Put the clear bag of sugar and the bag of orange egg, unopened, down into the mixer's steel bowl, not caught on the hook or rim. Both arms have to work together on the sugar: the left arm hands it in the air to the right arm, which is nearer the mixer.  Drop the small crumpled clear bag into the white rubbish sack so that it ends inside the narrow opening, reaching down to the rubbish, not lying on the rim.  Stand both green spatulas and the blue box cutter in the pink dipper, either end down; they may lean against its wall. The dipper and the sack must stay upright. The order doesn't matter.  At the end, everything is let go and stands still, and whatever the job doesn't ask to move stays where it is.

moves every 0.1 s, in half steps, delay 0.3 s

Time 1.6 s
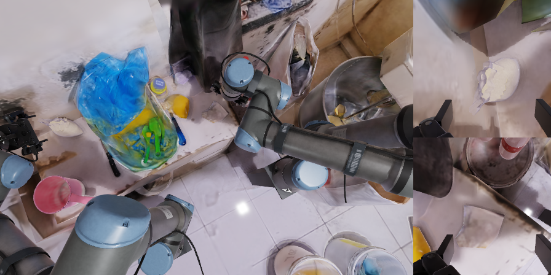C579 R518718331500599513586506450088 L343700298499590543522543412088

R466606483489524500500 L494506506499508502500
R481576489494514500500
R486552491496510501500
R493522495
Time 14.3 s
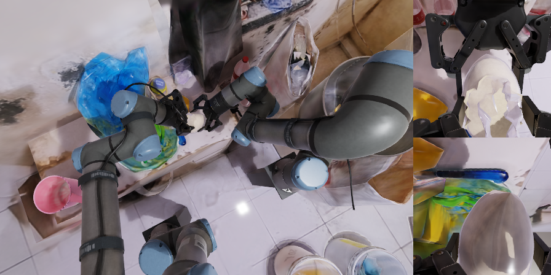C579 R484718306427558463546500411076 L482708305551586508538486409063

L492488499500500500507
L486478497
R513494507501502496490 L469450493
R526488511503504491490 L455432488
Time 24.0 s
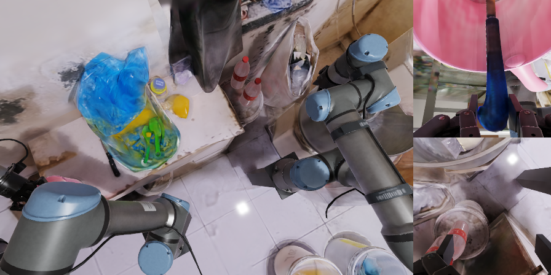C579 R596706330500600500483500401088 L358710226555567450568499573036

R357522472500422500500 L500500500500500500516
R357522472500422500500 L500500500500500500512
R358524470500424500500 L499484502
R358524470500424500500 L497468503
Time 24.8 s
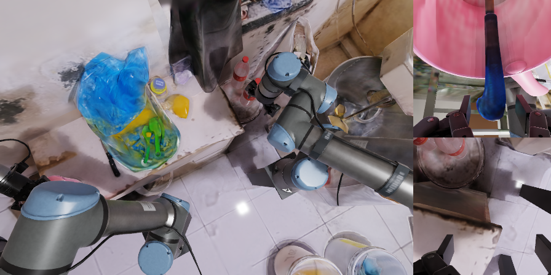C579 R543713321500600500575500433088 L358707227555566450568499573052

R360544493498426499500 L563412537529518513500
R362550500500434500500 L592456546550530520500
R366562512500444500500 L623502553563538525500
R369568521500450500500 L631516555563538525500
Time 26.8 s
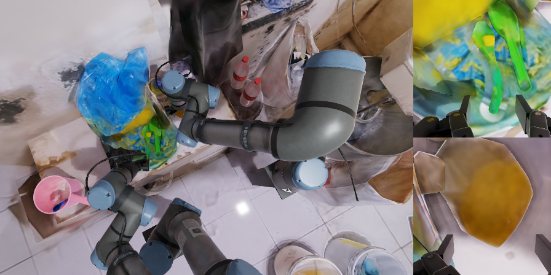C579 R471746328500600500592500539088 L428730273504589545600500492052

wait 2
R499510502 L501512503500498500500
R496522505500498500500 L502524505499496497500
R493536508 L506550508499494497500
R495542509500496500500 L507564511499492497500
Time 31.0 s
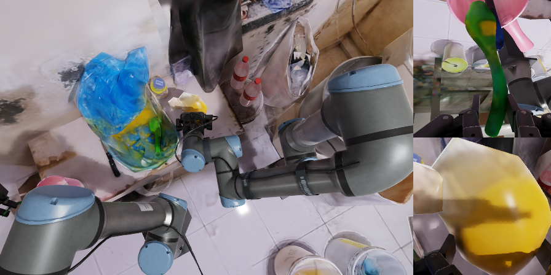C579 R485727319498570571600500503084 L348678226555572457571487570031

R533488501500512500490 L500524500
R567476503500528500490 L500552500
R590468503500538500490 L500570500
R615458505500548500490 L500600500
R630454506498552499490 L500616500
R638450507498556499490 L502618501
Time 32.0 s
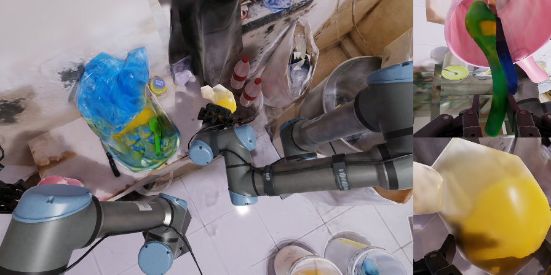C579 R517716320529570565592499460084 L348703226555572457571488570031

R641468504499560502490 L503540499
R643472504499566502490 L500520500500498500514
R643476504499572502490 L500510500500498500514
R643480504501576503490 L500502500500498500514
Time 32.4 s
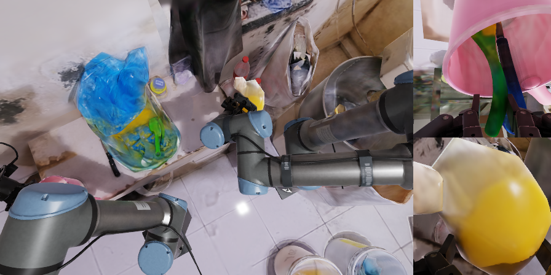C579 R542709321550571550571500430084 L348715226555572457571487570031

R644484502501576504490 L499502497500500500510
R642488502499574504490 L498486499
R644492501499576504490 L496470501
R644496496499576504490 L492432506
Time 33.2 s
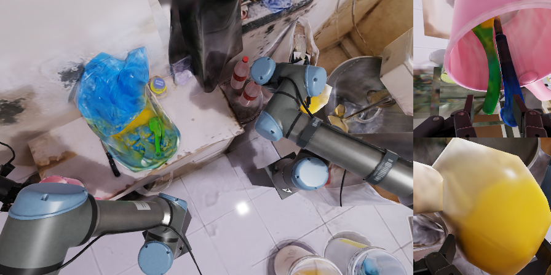C579 R595703322567573491486501401084 L347709226555572458570487570045

R637516473510562501490 L593444550534514523500
R634522463513556500490 L626488558543518528500
R632526458511556500490 L628502557539516527500
R630530451511556500490 L630518557536514524500
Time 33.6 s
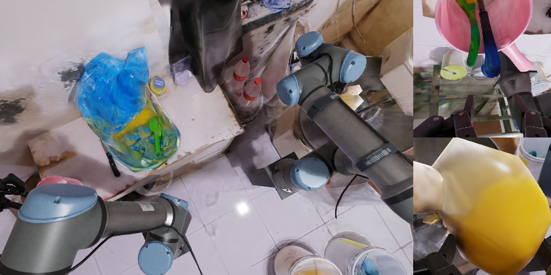C579 R623705318553576462439503421084 L355689233549579463573485566045

R631532449511558500490 L628520557536516524500
R619530451511554500490 L625530560536516524500
R607526457510550501490 L625536562536516524500
R577518470506534500490 L620548562536514524500
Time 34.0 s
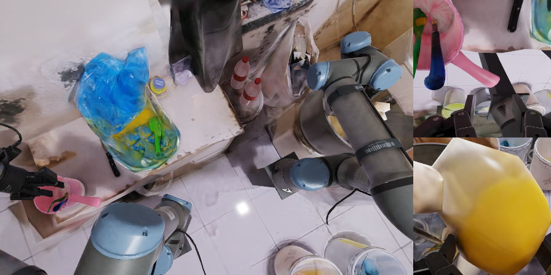C579 R645709311540578453418508444084 L376691242534591478581483556045

R554514479504524499490 L618552561536514524500
R522506491502510501490 L614562562534514523500
R510502495502506501490 L612566561534514523500
L607574562532512522500
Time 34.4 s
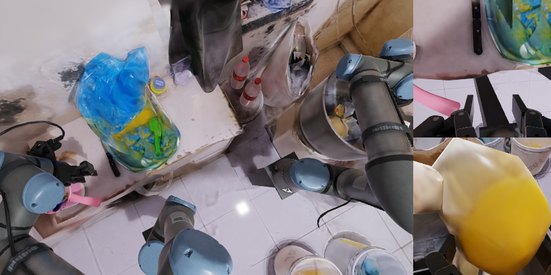C579 R663714304525581448405511471084 L401699254516599500589485543045

L604576560532512522500
L603580562531512522500
L603580562531514520500
L594574557529512519500
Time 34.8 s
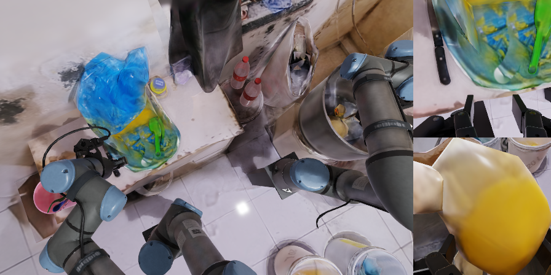C579 R664714303524582448404511473084 L418710264504598518594490533045

L586568552526512516500
L564550536519508513500
L546538525512506508500
L522518510507502505500
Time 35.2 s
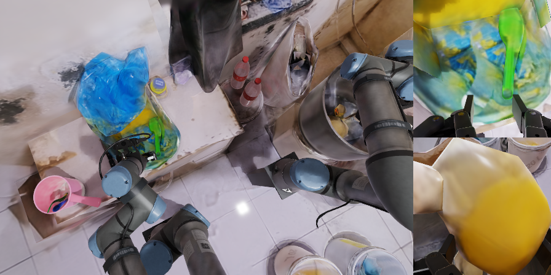C579 R664714303524582448404511473084 L436724276494593537597497524045

L509510505
hold
hold
hold
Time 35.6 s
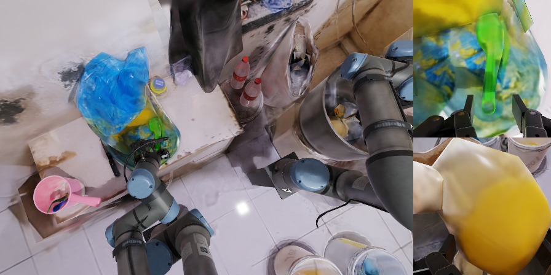C579 R664714303524582448404511473084 L443730280490589544598500521045

hold
R500516500502500501490 L499510502
R501534503504500501490 L498522506
R501572503511500506490 L496550511498502499500
R501596503514500507490 L494566517
R502626501518500509490 L496570516
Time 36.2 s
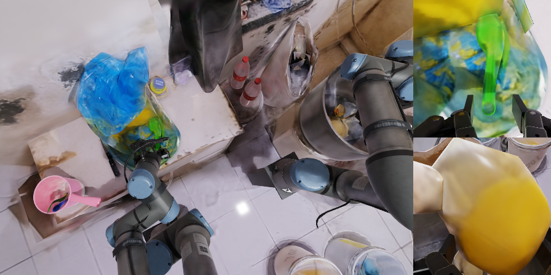C579 R665716304524583449404511473084 L443732280490589545598500521045

R504638501520500509490 L498560512500502500500
R507646498521500512490 L500544506
R508644494521498514490 L500538506
R514644486517494517490 L501520503500500500460
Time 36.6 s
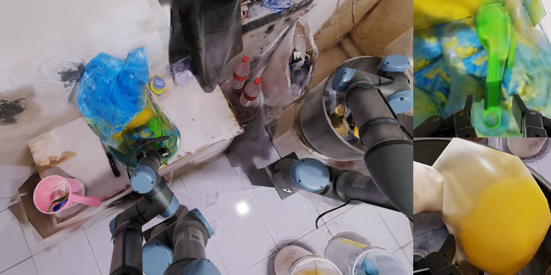C579 R665734304520588457404509474084 L442742283491589544598500520045

R517644481516488521490 L502510501498500499460
R519636477516486521490 L501500498500500500460
R516628478516488521490 L500500500500500500471
R508610484513496528490 L501486496500500500472
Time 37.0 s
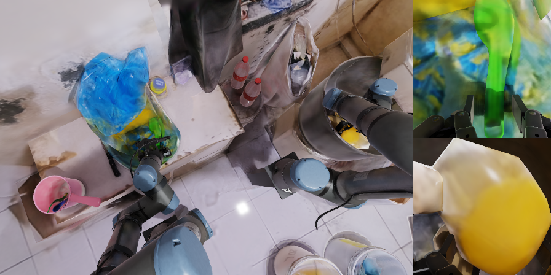C579 R667760303512594469404503473084 L442748284491589544598500520037

R503598491512504538490 L503474491500500500472
R505582498509512539490 L502438484
R510578497508514532490 L501418475
R520562497500522513490 L480394461491496495490
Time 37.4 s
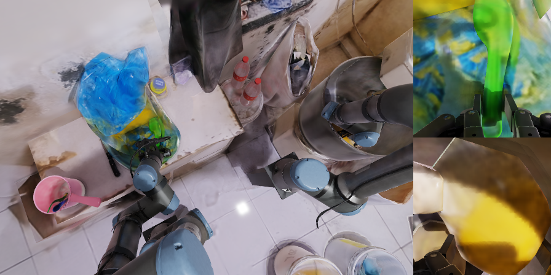C579 R670785300495598479406488468084 L442746283491589544598500520028

R531552496494528498490 L461390450481492489490
R533534497493528491490 L432394442470486483490
R527528497494522492490 L420406439464482481490
R520520497496518492490 L408414437461480480490
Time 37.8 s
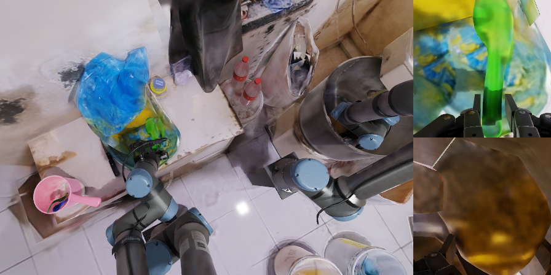C579 R672796300480596483405477478084 L441732278493591541598499521028

R518520498496516494490 L408414437461482480490
R513512498497510497514 L406416437461482478490
R504506499 L405418438459480477490
L401422439457480476490
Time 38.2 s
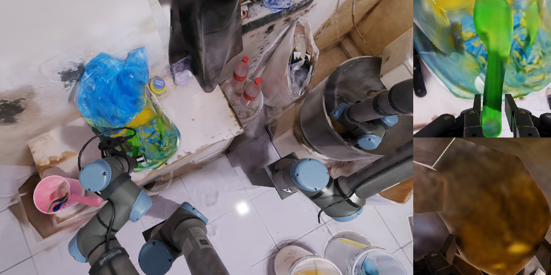C579 R677801299483597482402481492084 L426714267501598519594493532028

L400424441457480476490
R496488501501494503500 L394428445459480477490
R491474501503490503500 L391430448461480478490
R477460505506478506500 L384438450461480478490
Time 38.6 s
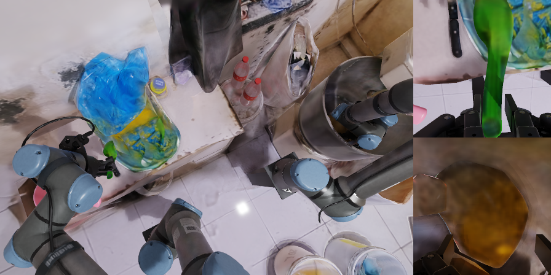C579 R678802299483597482402482496088 L409699255515599494588489546028

R466458505507472509500 L381442453459482477490
R458452504507466505500 L378448456459480479490
R459448502504466499500 L376450460459482479490
R473430503497474478500 L386458463462482480490
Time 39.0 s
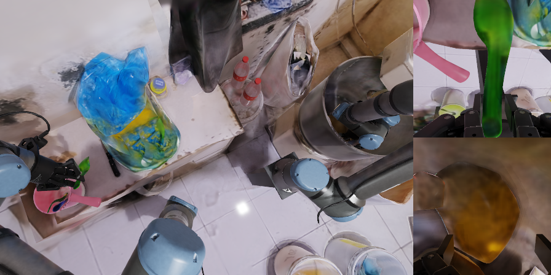C579 R675797300481597482404478484088 L386685245534589470579491561028

R492418504490484462500 L399462468467484480490
R497396509494498462500 L428474476476488485490
R490388516500504477500 L447482483483492489490
R482370521508510488500 L477492494492496497490
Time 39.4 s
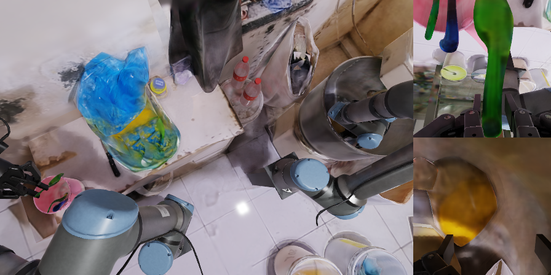C579 R669787300490597480406484469088 L367677239547576455572497570028

R479360524509514493500 L488498498
R480352520510512495500
R483352517509510499500
R489350507508504501500
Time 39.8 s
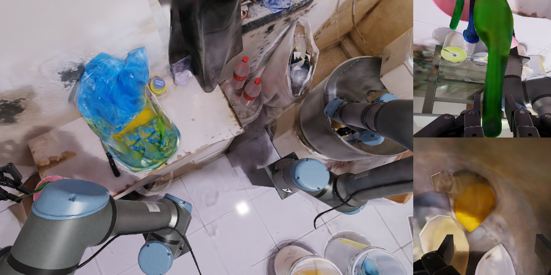C579 R667766302504598480404499472088 L358674236554569451568500573028

R490348503508502503500
R494362498507500505500
R494374498507500505500
R497410497
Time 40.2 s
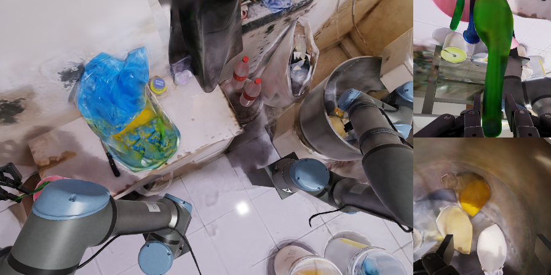C579 R665739305504599485403501477088 L358674236553569451568500573028

R499434497
R500470500
R500486500
hold
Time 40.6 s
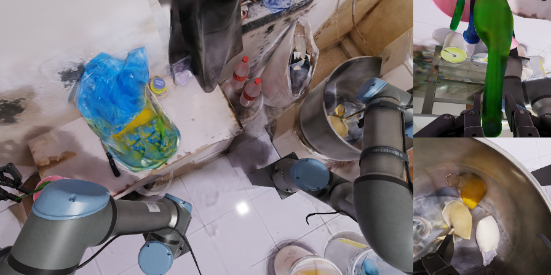C579 R664718304502599488403499477088 L358674236553569451568500574028

hold
L500510500
L501522498
L501550498
L501570498
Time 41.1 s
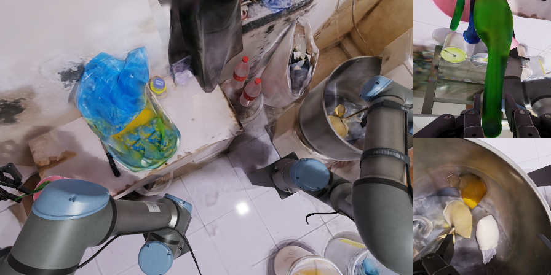C579 R664715304502599488403499477088 L358675236553569451568500574028

L502600501
L502614501498502499490
L500616500
L500606500
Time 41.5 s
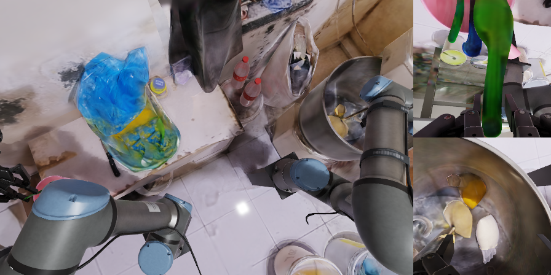C579 R664715304502599488403499477088 L358684236553569451568500574028

L500584500
L502570501
L500548500
L500538500
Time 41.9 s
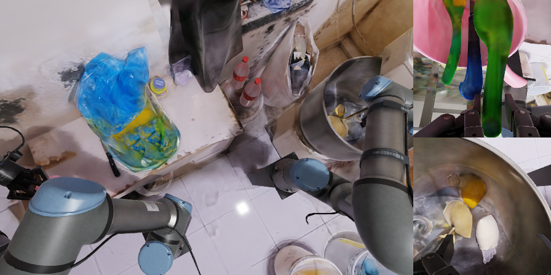C579 R664715304502599488403499477088 L358706236553569450568500573028

L500520500500500500516
L500510500500500500516
L500502500500500500516
L499500502500500500510
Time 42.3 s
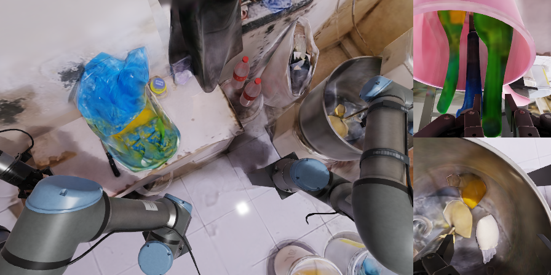C579 R664715304502599488403499477088 L358713236553569450568500573028

L499484504
L496470505
L493436508
L490410511
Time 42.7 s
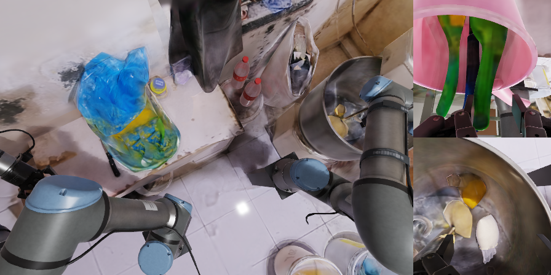C579 R664715304502599488403499477088 L358713236553569450568500573044

L488380515
L488368517
L494382521515500516500
L498404523529500532500
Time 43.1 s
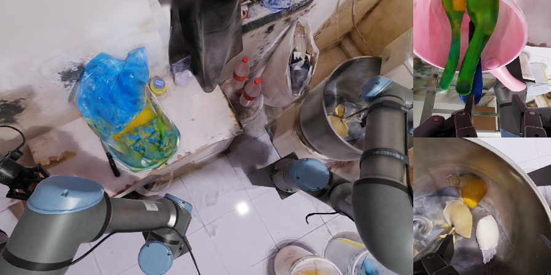C579 R664715304502599488403499477088 L357701237553568450568500573044

L507440522539500539500
L507458517535500538500
L508478513526500528500
L506484508517500519500
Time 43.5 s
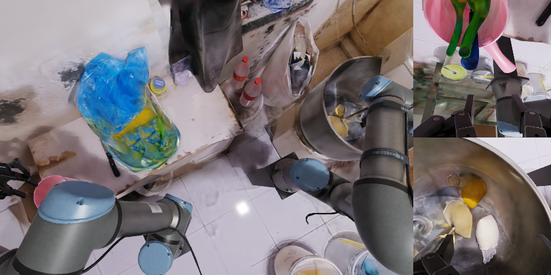C579 R664715304502599488403499477088 L356681241544580459568500573044

L502492505508502507500
hold
hold
hold
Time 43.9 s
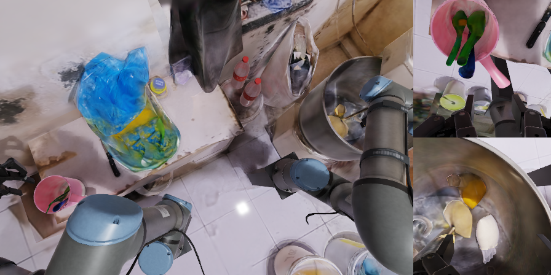C579 R664715304502599488403499477088 L357677243530591473568500573044

hold
hold
hold
hold
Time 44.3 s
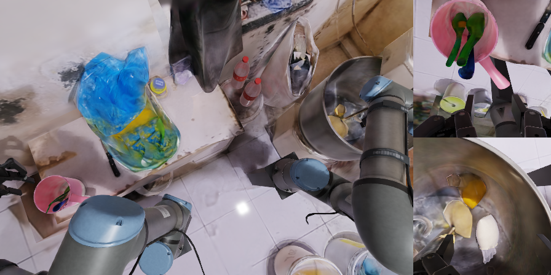C579 R664715304502599488403499477088 L357677243530592473568500573044

hold
hold
hold
hold
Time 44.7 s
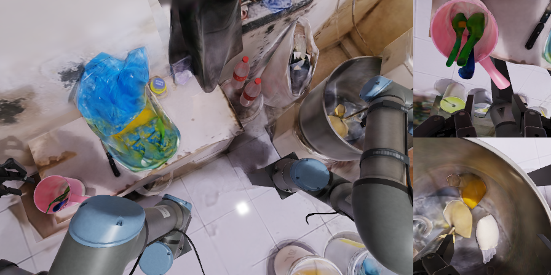C579 R664715304502599488403499477088 L357677243529592473568500573044

hold
hold
hold
